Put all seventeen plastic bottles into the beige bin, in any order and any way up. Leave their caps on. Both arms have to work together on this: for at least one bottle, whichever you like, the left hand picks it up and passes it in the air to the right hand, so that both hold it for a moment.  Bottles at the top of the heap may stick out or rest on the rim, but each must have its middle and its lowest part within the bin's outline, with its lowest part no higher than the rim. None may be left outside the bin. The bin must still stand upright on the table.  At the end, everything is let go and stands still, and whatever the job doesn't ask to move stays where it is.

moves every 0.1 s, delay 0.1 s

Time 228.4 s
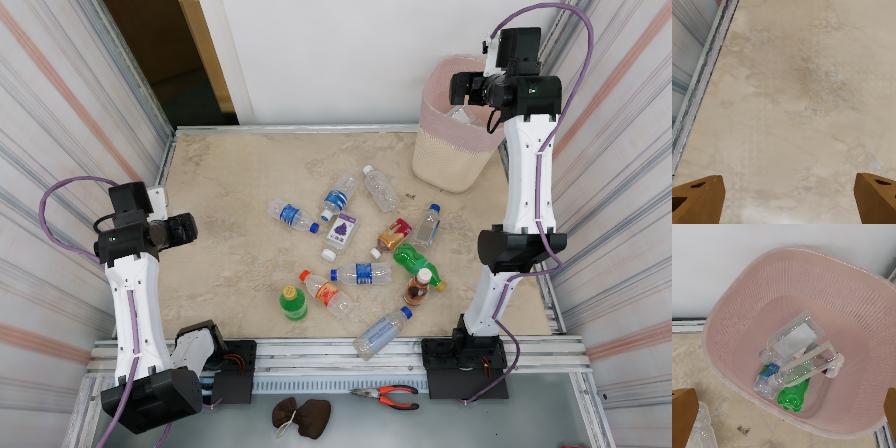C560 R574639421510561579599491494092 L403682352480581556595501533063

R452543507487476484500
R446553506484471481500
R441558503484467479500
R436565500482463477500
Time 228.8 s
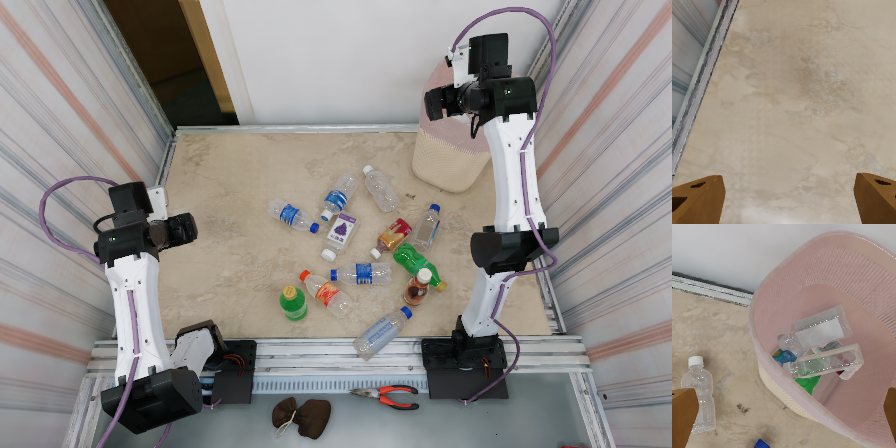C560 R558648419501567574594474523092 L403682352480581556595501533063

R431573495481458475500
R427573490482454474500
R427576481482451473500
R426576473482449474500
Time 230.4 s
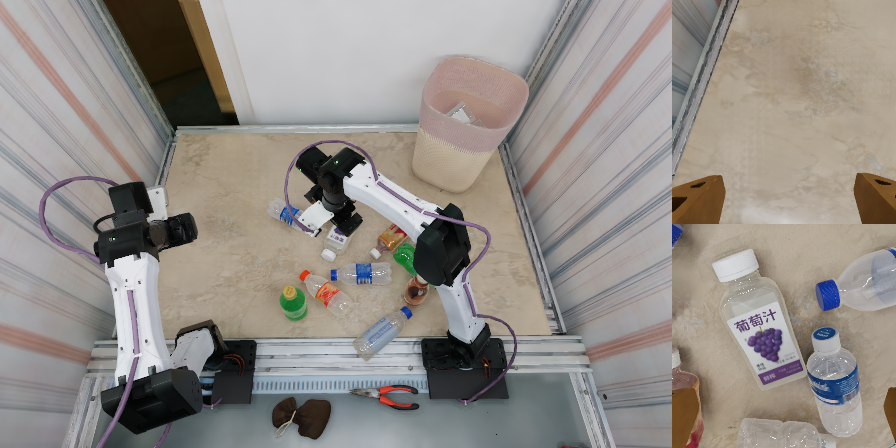C560 R495708372490598517426481565092 L403682352480581556595501533063

R497536461485477489500
R501531469486484490500
R504527476487491492500
R506525479488495492500
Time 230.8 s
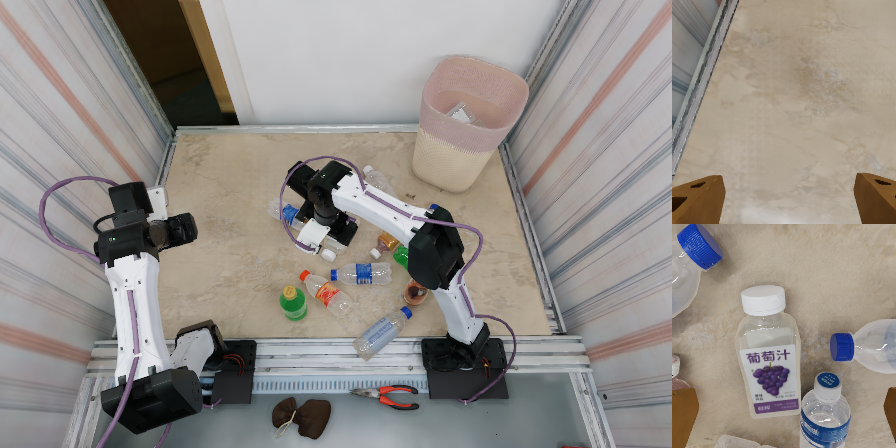C560 R492713365493599512413488548092 L403682352480581556595501533063

R506523480488497493500
R506523481488498493500
R506522481488498493500
R506522481488499493500
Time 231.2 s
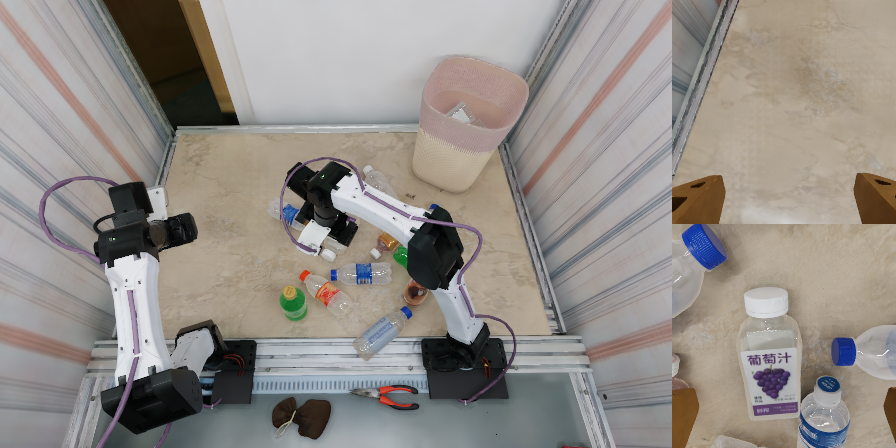C560 R492713365493599511412489546092 L403682352480581556595501533063

R505519483490499494500
R504511488493499496500
R503503493496500498500
R502500497
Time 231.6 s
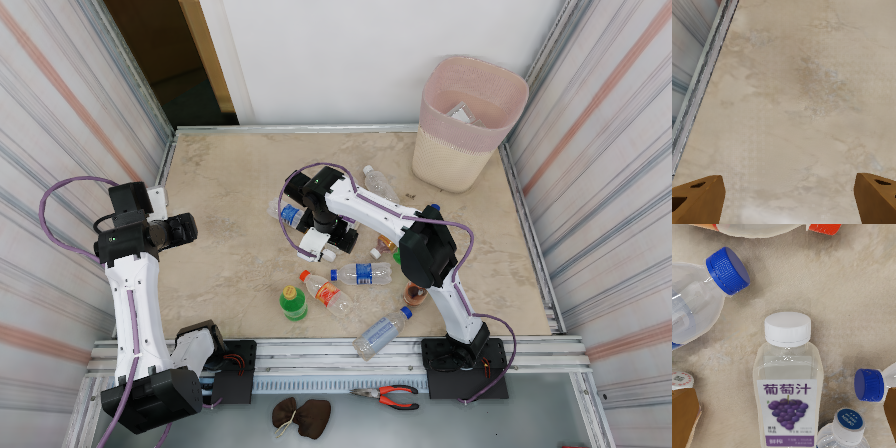C560 R494718360498600502411498546092 L403682352480581556595501533063

hold
hold
R499500502
R499500502
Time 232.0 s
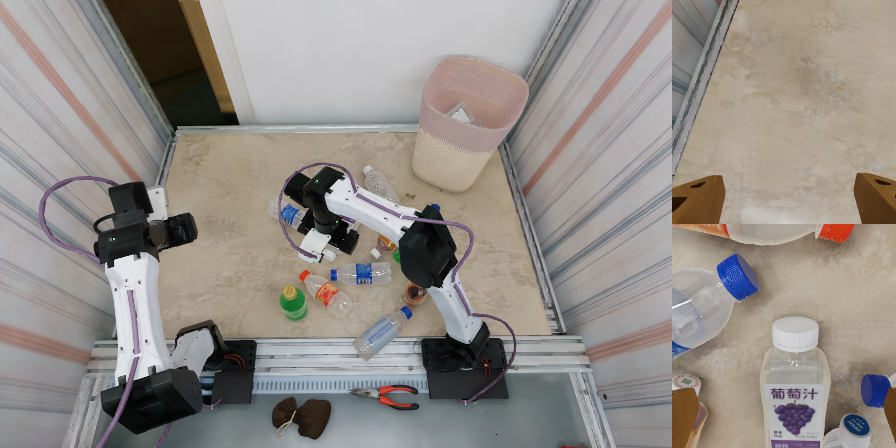C560 R494719359499600500411499546092 L403682352480581556595501533063

R499499502
R499499502
R499499502
R499499502
R499499502
R492512507503500503495
R486525511505499506495
R485526511505499506492
R488530509505499505492
R489529508504499505492
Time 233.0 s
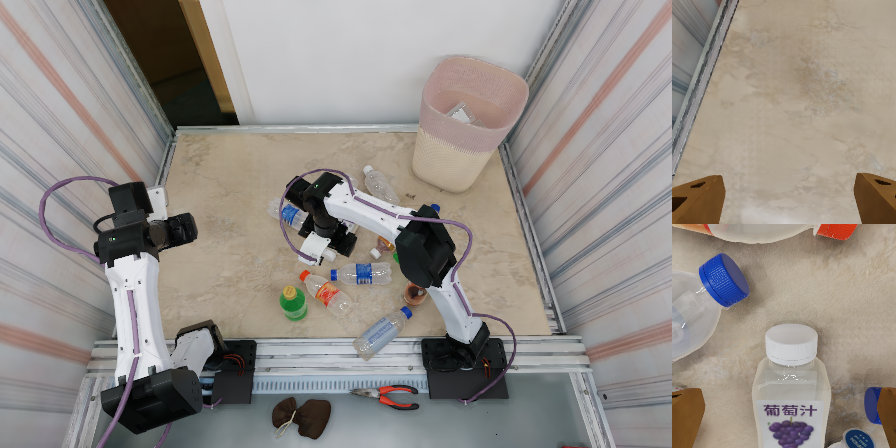C560 R493724360498600501411498546084 L403682352480581556595501533063

R492530506504499504492
R492529506503499503492
R492527506503499503492
R493525505503499503494
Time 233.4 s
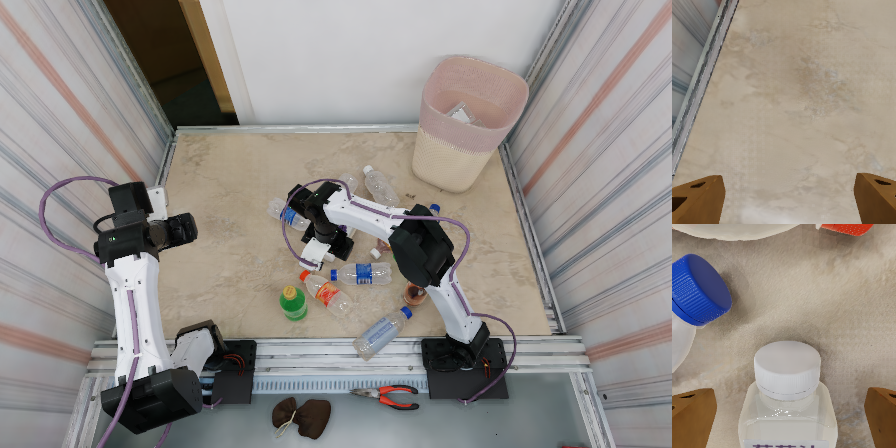C560 R493733360498600501411498546071 L403681352480581556595501533063

R496522502502499502500
R499520501501499501500
R498514502502499501495
R497510502502499501495
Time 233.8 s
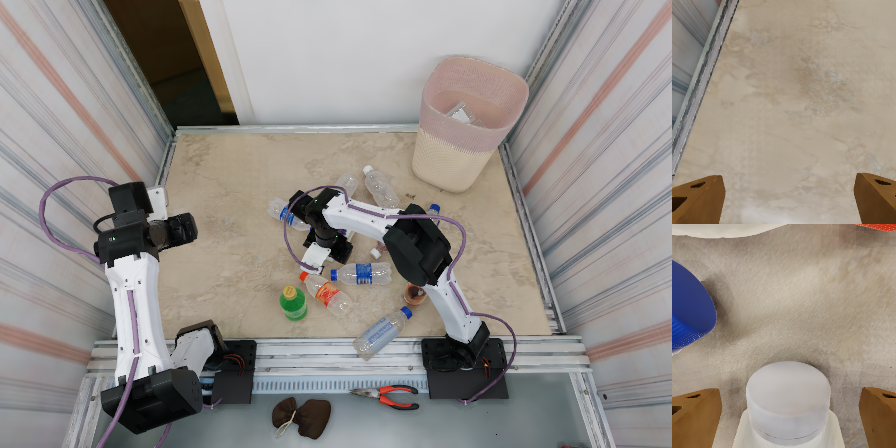C560 R494738360499600501411499546066 L403681352480581556595501533063

R496506503502499502492
R496505503502499502492
R496505503502499502492
R496505502502499502492
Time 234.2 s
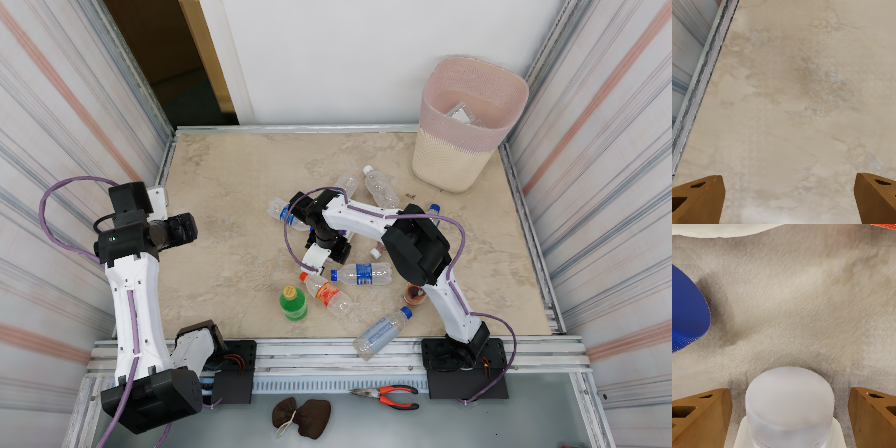C560 R494739360499600501411498546055 L403681352480581556595501533063

R497504502502499501492
R498502501501499501492
R499501501501499500492
R500500501501500500492
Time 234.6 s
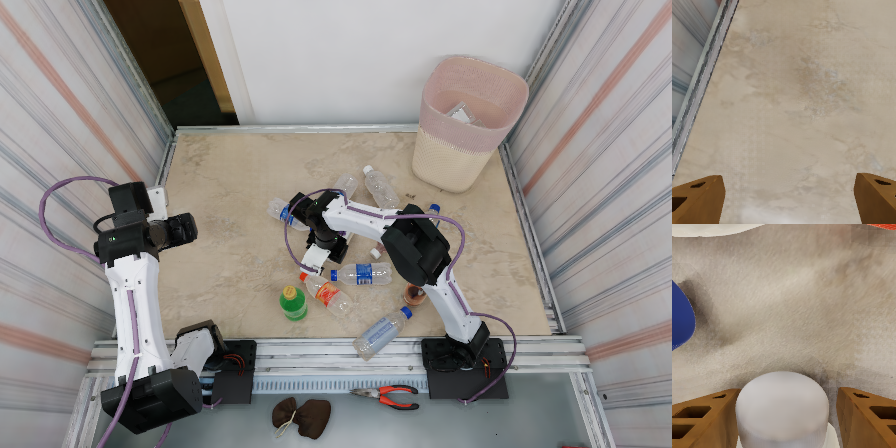C560 R493740360497600502411496545042 L403681352480581556595501533063

R501500500500500500492
R501500500500500499492
R501500500500500499495
R501500500500500500495
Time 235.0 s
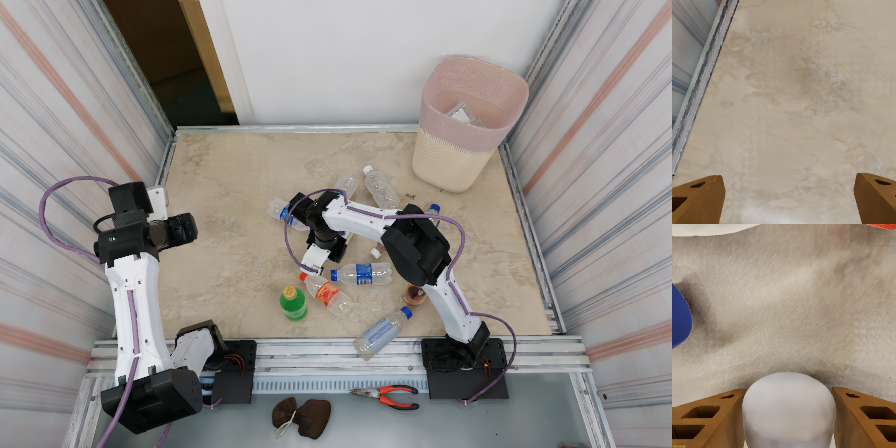C560 R493740360497600502411496545038 L403681352480581556595501533063

R501500500500500500506
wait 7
R507488495498500497500
R513475491496501495500
R516460493499503497500
R517444495502506500500
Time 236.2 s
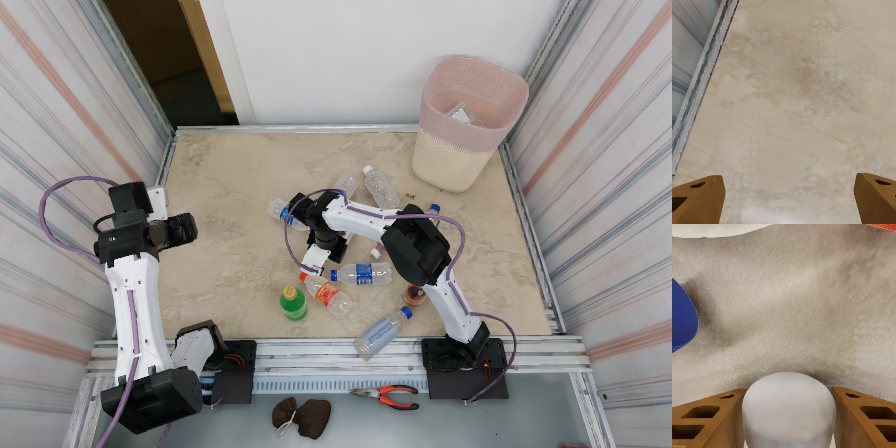C560 R494740359499600501411499545038 L403681352480581556595501533063

R522427497506511506500
R529417497509516510500
R541419495509521511500
R548426496508524511500
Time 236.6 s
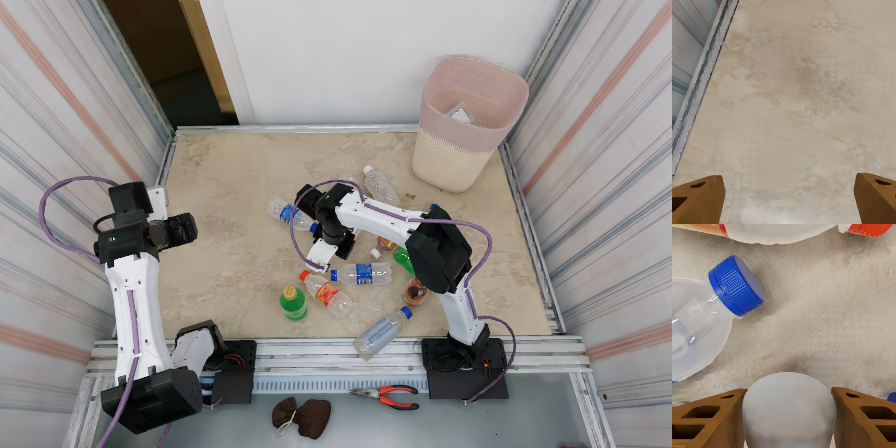C560 R499724357493600506414491550038 L403681352480581556595501533063

R548433502506525511500
R546436507506524512500
R539437518506523513500
R535437523507521515500
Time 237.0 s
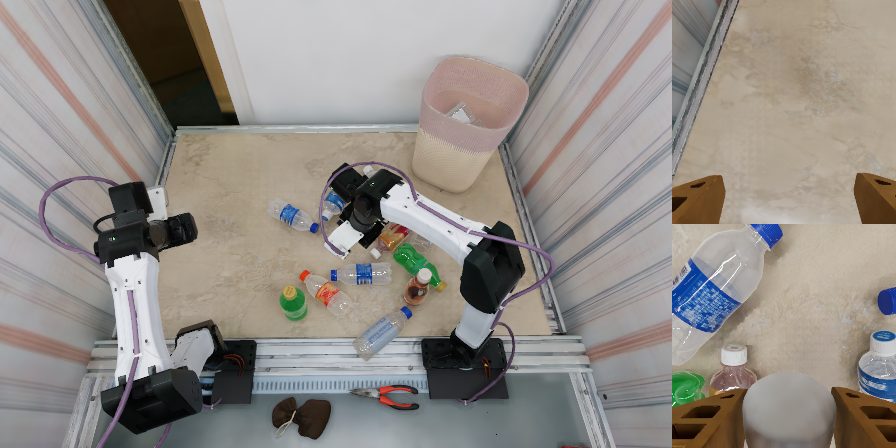C560 R512705360484597517429476566038 L403681352480581556595501533063

R529435530508519517500
R523428535511518520500
R522423535513518522500
R524422532513518523500
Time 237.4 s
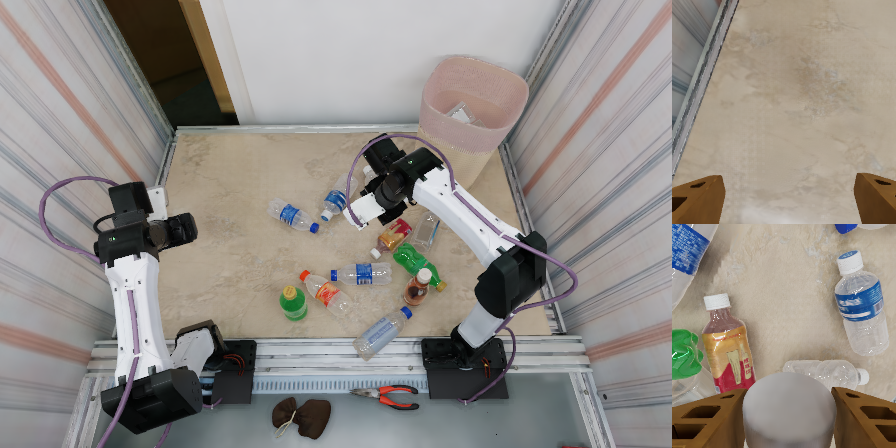C560 R523689374476592531449461577038 L403681352480581556595501533063

R525423530513518523500
R526423530513517522500
R526423530513517522500
R526424530513517522500
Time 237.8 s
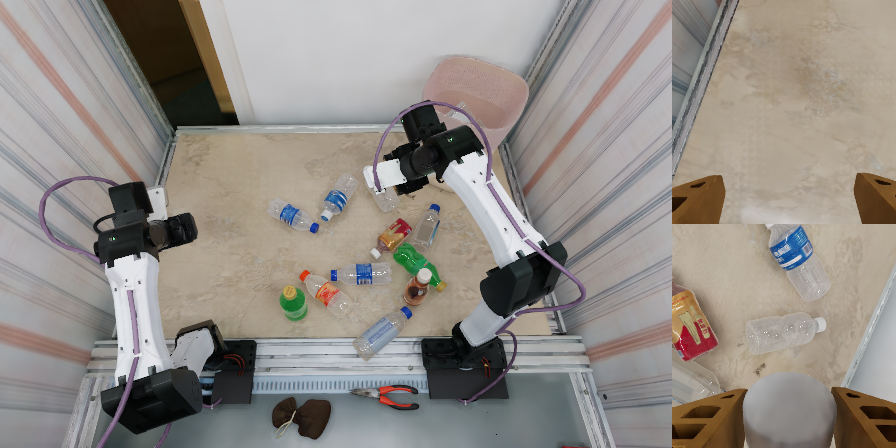C560 R531674385470584544469447579038 L403681352480581556595501533063

R527432532512517519500
R526442534511516517500
R516462523506511513500
R506476509504506510500
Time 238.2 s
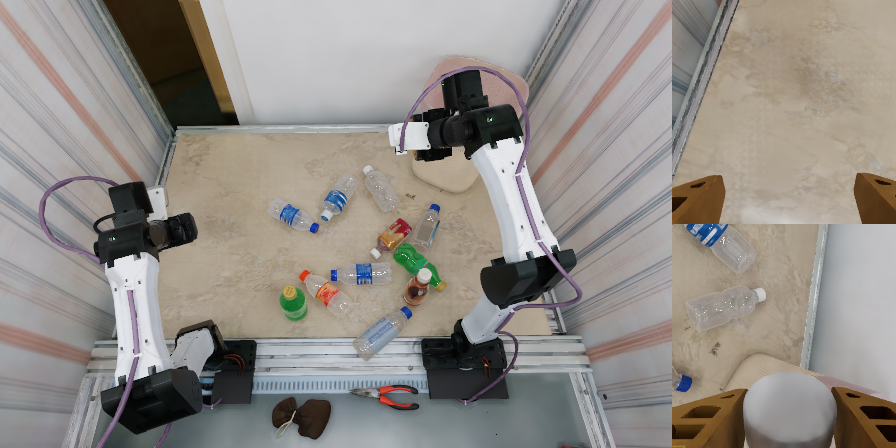C560 R542656399469572561492434574038 L403681352480581556595501533063

R498481500502502508500
R496481498503501507500
R496481498503501506500
R497481498504501506500
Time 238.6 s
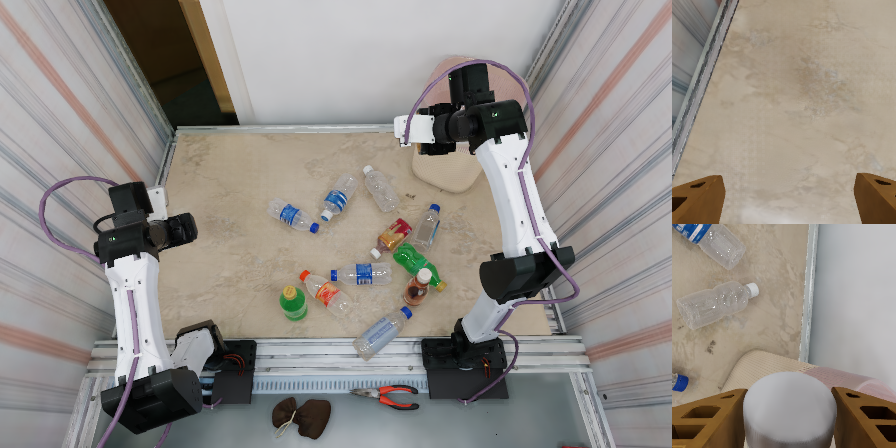C560 R542656399468572561495434575038 L403681352480581556595501533063

R497483499503501505500
R498488499503500503500
R499490499503500502500
R500496499
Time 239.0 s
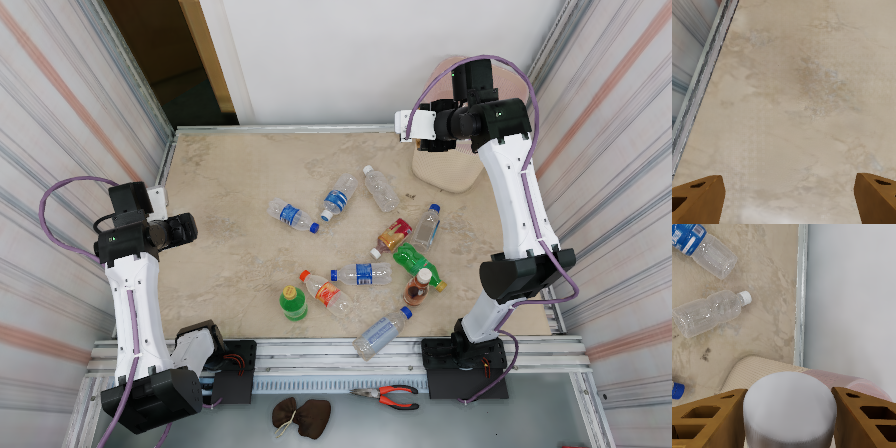C560 R541653399466570563498433574038 L403681352480581556595501533063

R500497499
R500497499
R501497500
R501497500
R501497500
R500497500
R500497500
hold
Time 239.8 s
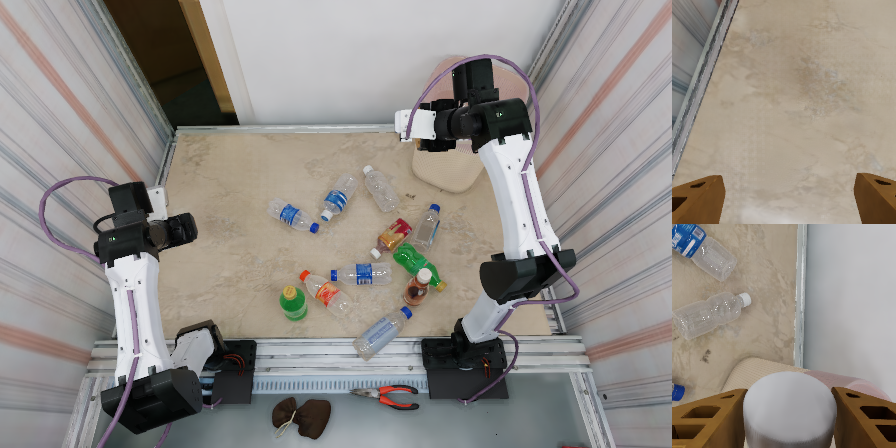C560 R541652399465569563498432574038 L403681352480581556595501533063

hold
hold
hold
hold
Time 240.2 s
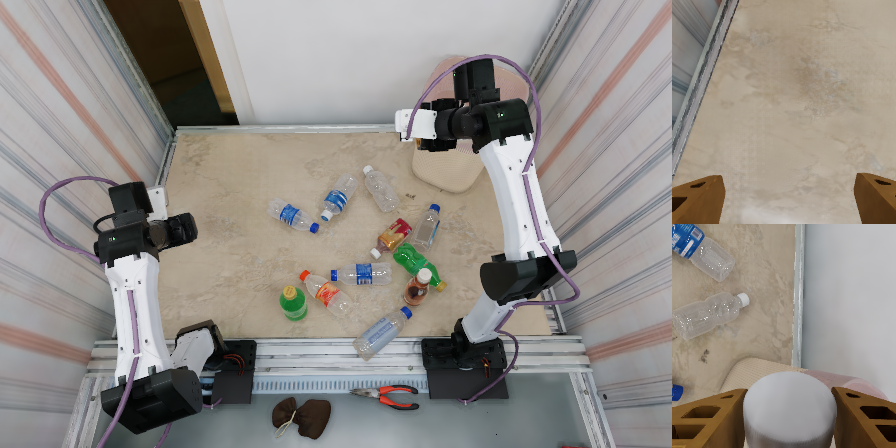C560 R541651399465569564499432573038 L403681352480581556595501533063

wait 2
R506493508501502503500
R511485516502504507500
R516477526504507510500
R518477534504508511500
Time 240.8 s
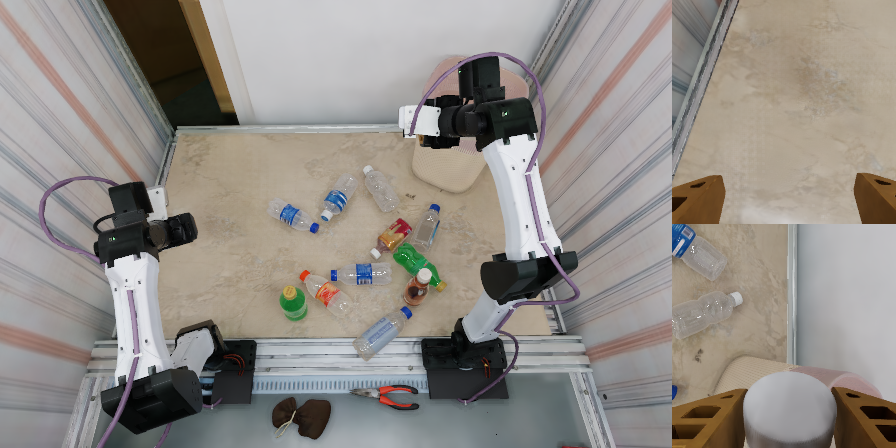C560 R543647401465566567502429571038 L403681352480581556595501533063

R515487534501507510500
R515494537500507511500
R517497537500508513500
R519497539501508514500
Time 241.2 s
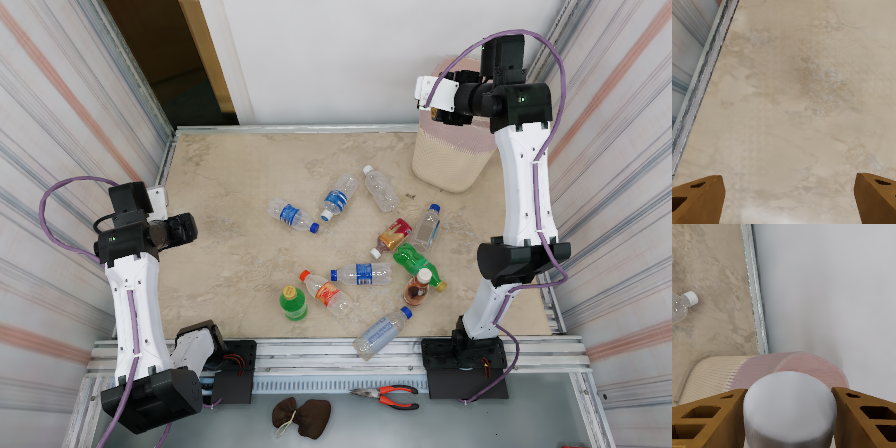C560 R550639411466557575515425564038 L403681352480581556595501533063

R513498531501506511500
R513499535502506512500
R515501537501507514500
R518502540502508514500
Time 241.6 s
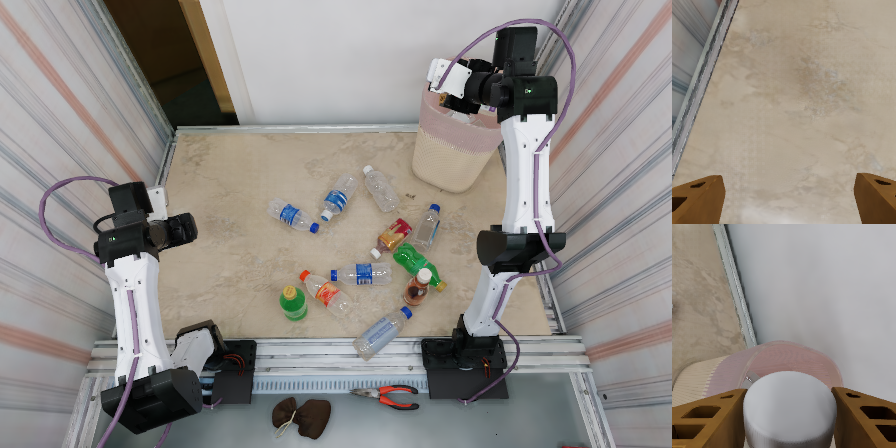C560 R555637420466552578528426561038 L403681352480581556595501533063

R522509543500510516500
R521515543498511518500
R515512535498508516500
R516515535497509517500
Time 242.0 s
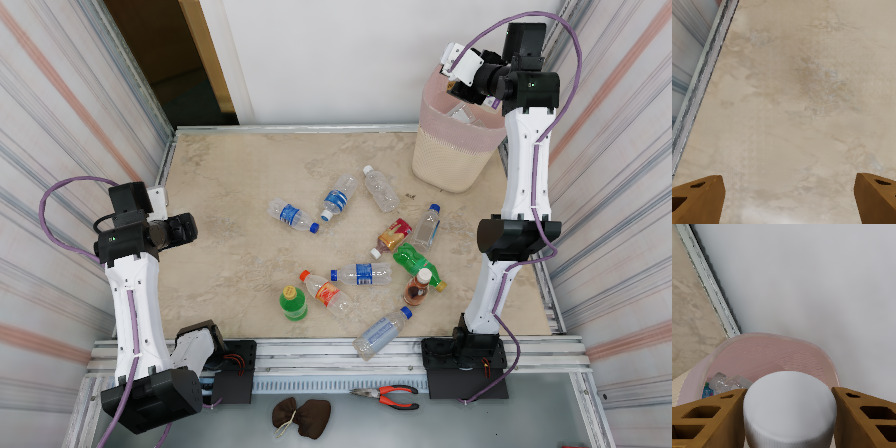C560 R562639430469548582544431557038 L403681352480581556595501533063

R516519534496510519500
R519524535494511521500
R520531537492512522500
R520539537490512523500
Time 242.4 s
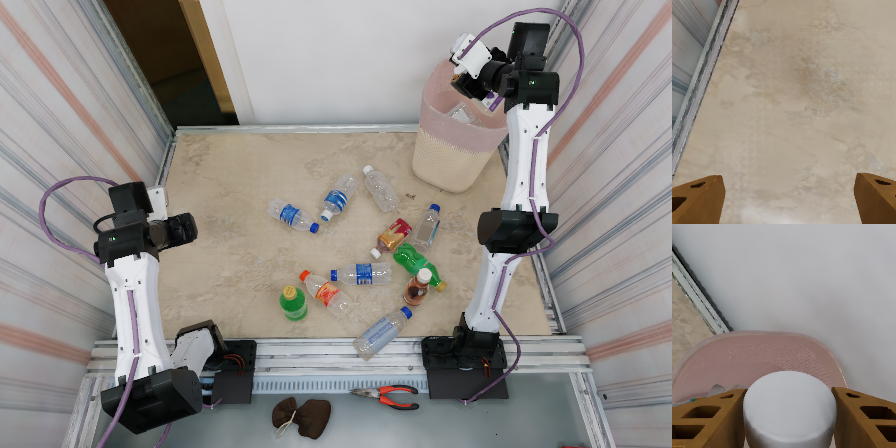C560 R568642438470546584560441553038 L403681352480581556595501533063

R519540536490512523500
R518538533491513523500
R518539532491513523500
R517543531490513523500
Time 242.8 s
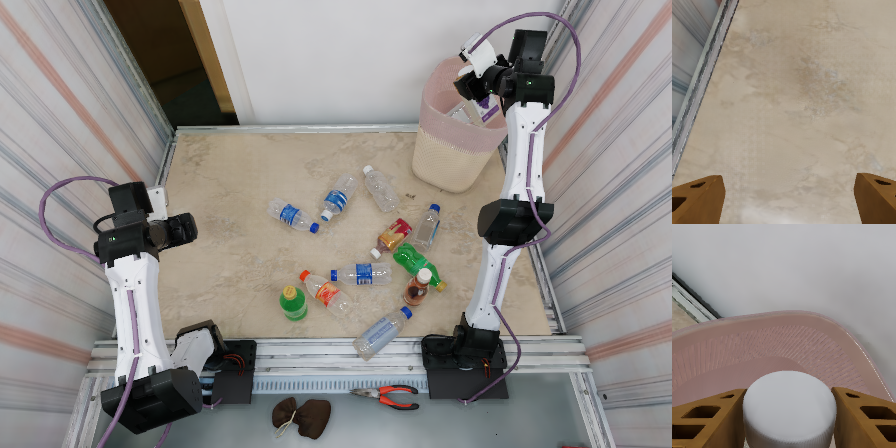C560 R574652447472548583577459549038 L403681352480581556595501533063

R516551530487513523500
R513560527485513522500
R510562523484513521500
R506546516487510516500
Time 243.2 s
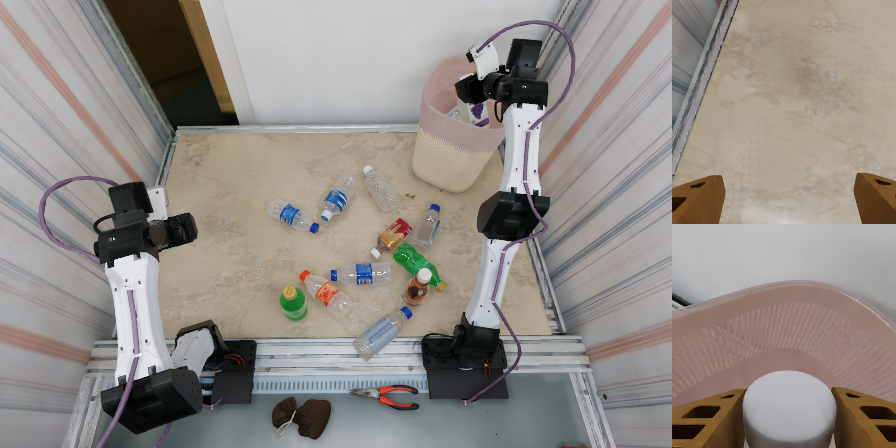C560 R578664453474552581589481541038 L403681352480581556595501533063

R504543516489510513500
R503548516487511512500
R500553513486511511500
R499556513485511510500
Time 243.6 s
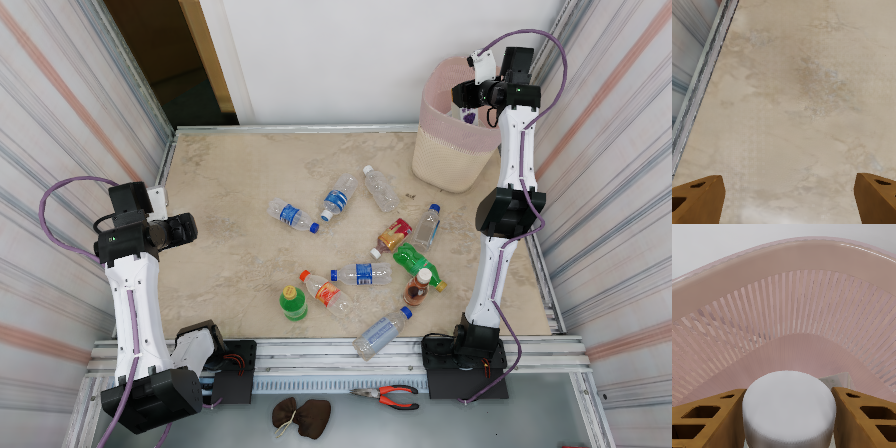C560 R578672456474556579594497534038 L403681352480581556595501533063

R496555510486510508500
R491553510486508506500
R486551508487506506500
R485547505488505505500
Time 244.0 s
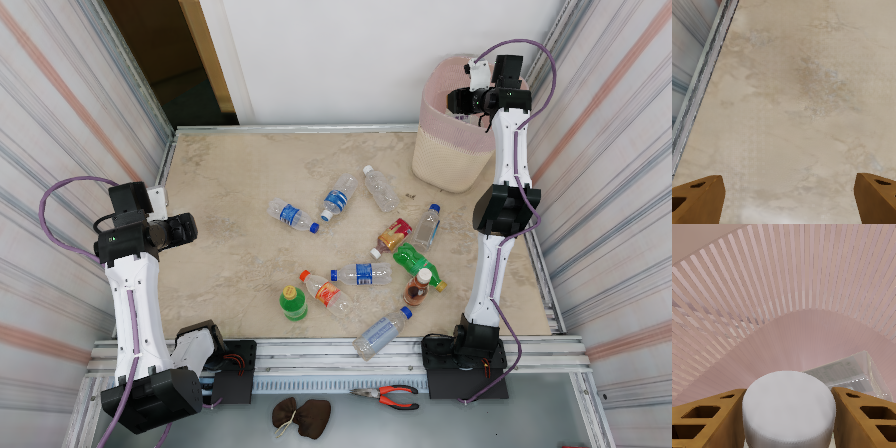C560 R577682458475561575596507526038 L403681352480581556595501533063

R490538501489504504524
R496529501492503502524
R501518502496502501514
R502518502496502500500
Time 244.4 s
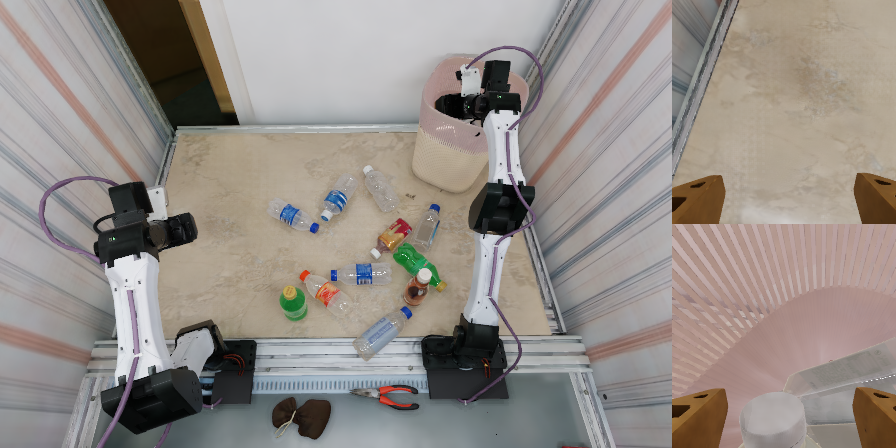C560 R574688458474565571596513524061 L403681352480581556595501533063

R504506502498502500500
R506494502501502500500
R518479506507504500500
R528472508510506500500
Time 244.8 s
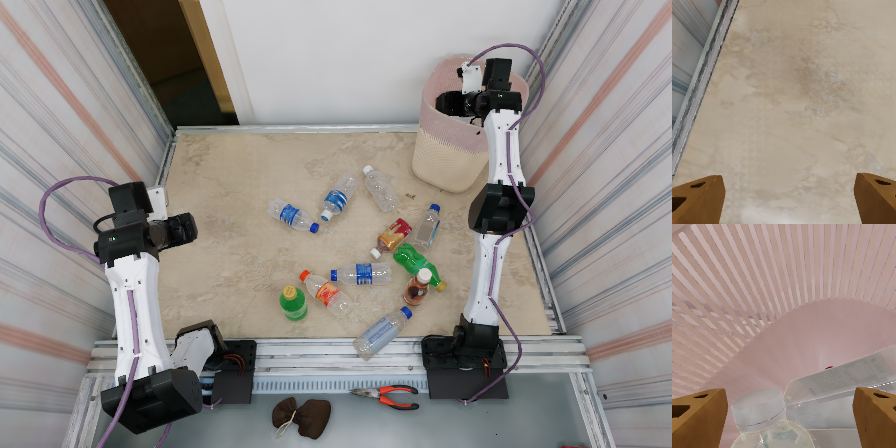C560 R574685459474563573596512524061 L403681352480581556595501533063

R536463503510509498500
R542451496511512497500
R529444479506514495516
R514442463500515493516
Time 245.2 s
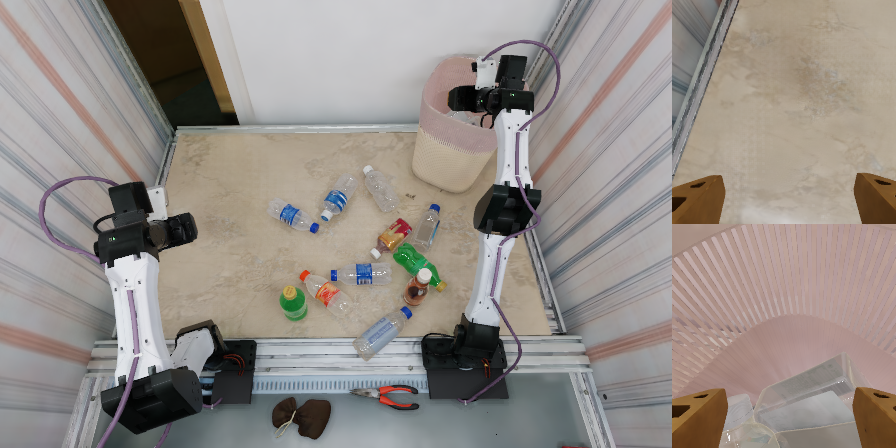C560 R585678459482559578598510515069 L403681352480581556595501533063

R500438452498514492524
R491443445496513492516
R486456442493511493508
R487465442492511493500
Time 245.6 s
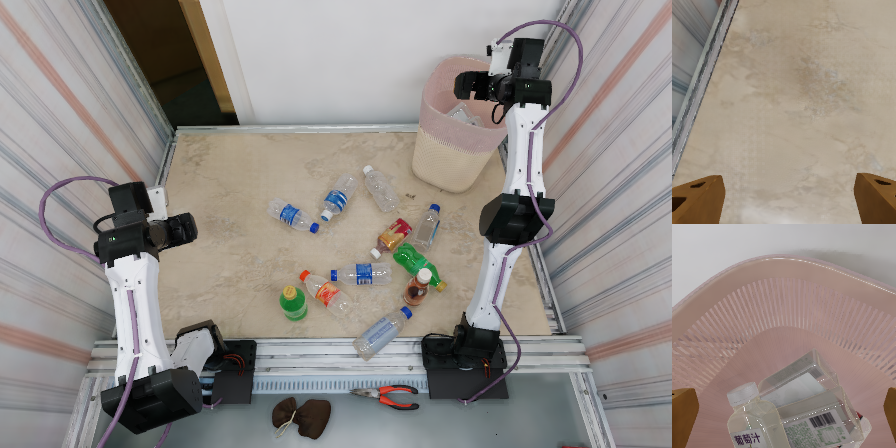C560 R583656446495557582600503505092 L403681352480581556595501533063

R491473442492512493500
R492477439491513493500
R489473442494511494500
R486466447498509496500
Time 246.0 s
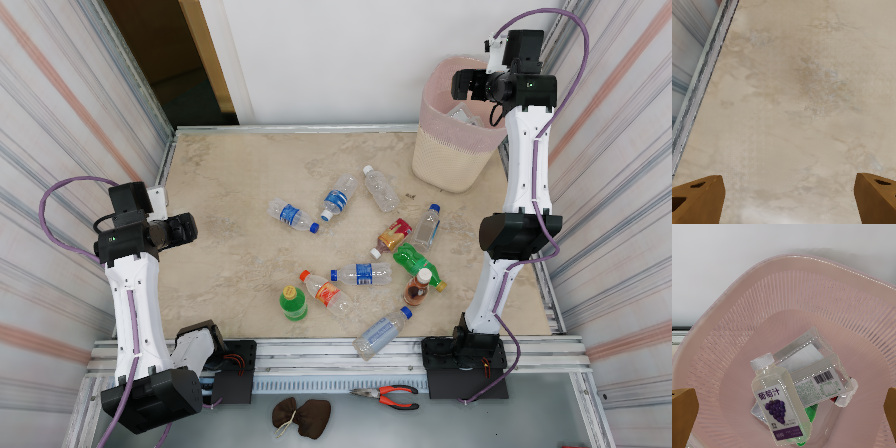C560 R579646433503559580600497498092 L403681352480581556595500533063

R492479462498507497500
R500491476497506498500
R506499486497506498500
R506502490497505498500
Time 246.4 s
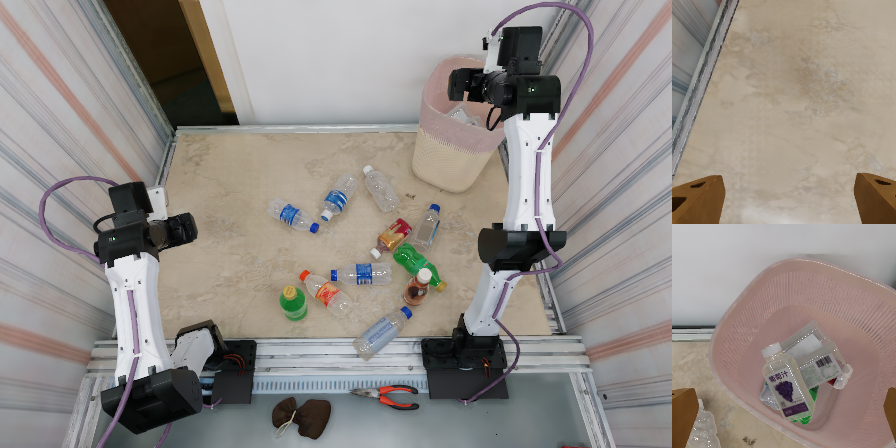C560 R575639424507559581600496494092 L403681352480581556595500533063

R505501492498504498500
R504501492498503499500
R502500492498502499500
R501500493
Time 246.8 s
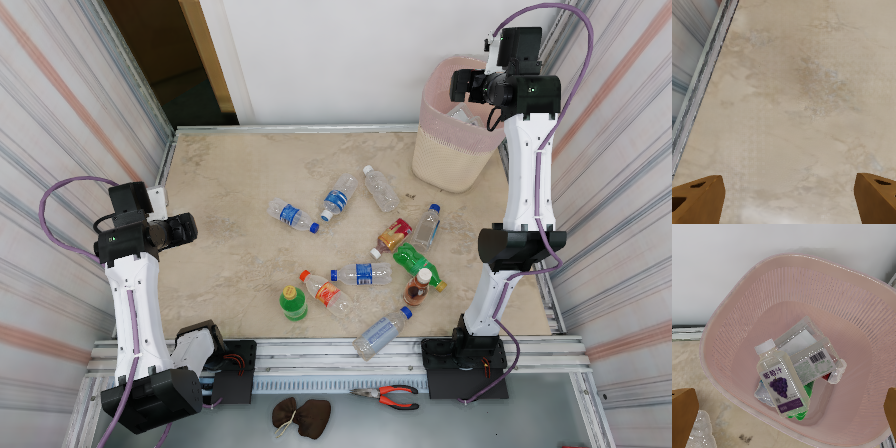C560 R576639423510559580599495491092 L403681352480581556595500533063

R500499495
R500498498
hold
hold
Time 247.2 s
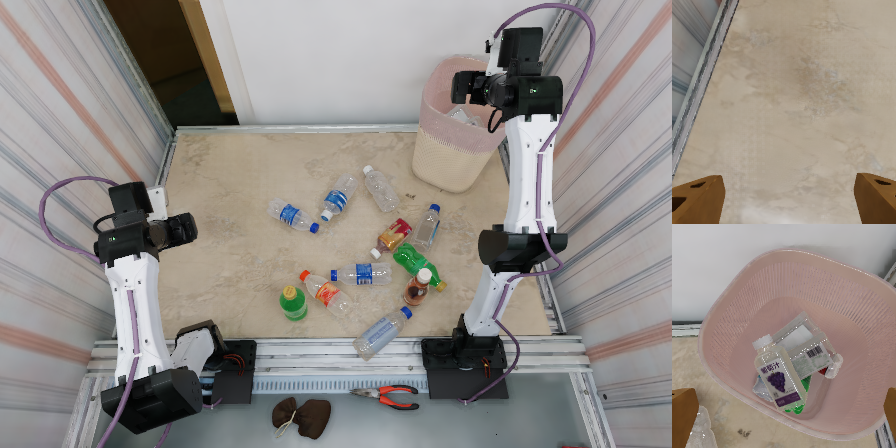C560 R576639421512560579599494490092 L403681352480581556595500533063

hold
R499499502
R499500502
R499499502
R499500502
R500499502
hold
R492502503500494499500
R483506505499488497500
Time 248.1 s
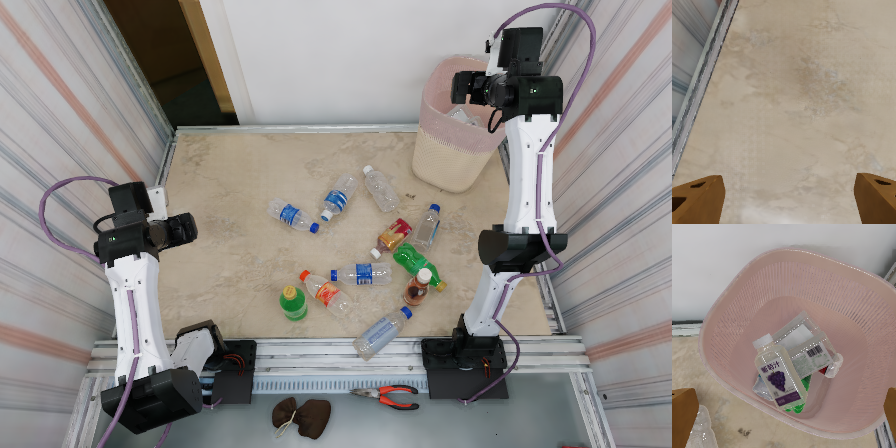C560 R576639421511560579599494490092 L403681352480581556595500533063

R476512505497482495500
R471518505495477492500
R470524504494475491500
R469528503493474489500
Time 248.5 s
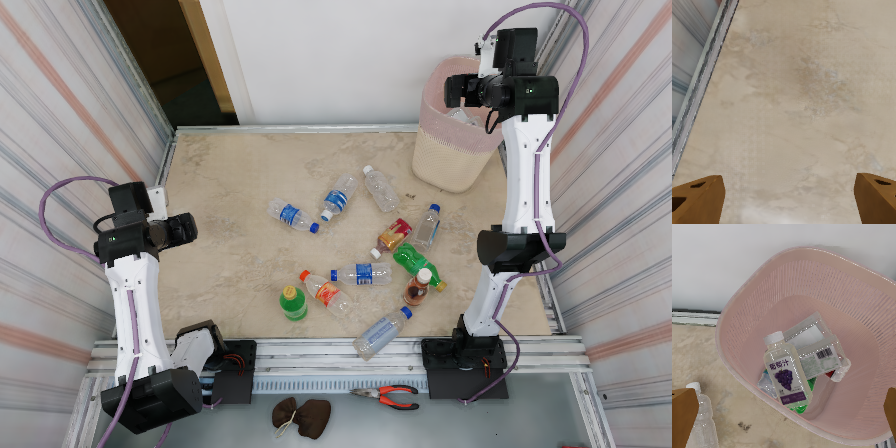C560 R571641421505561579599489503092 L403681352480581556595500533063

R469529502494473489500
R469524501496472489500
R469523500496472489500
R470518499498472489500
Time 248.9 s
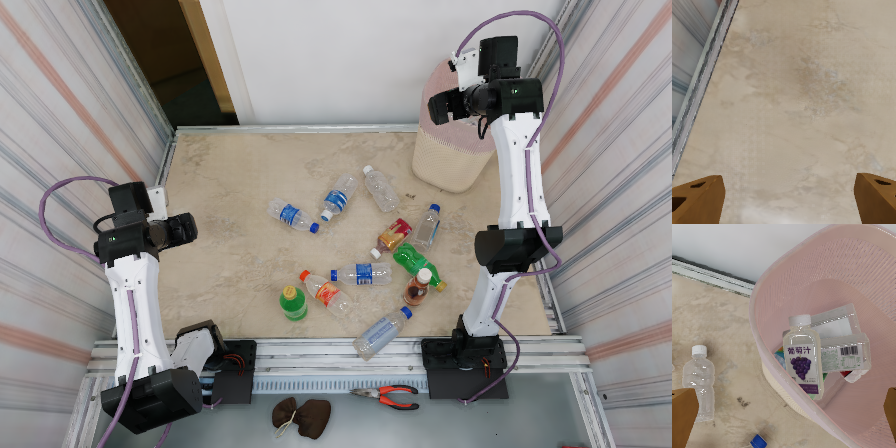C560 R563650420495569573594480526092 L403681352480581556595500533063

R469521499497472489500
R469528498495472489500
R470532497494473489500
R470539496492473489500
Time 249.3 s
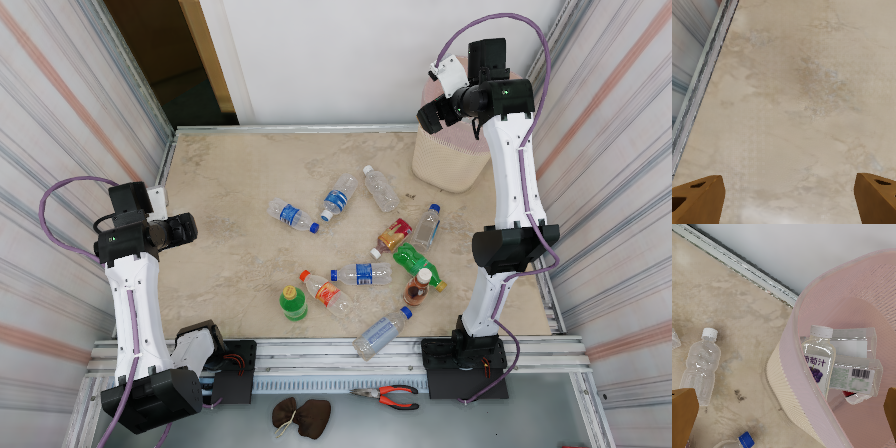C560 R554653418485570570581468549092 L403681352480581556595500533063

R470542494491473489500
R470543493490472489500
R470544491490472488500
R470545490490472488500
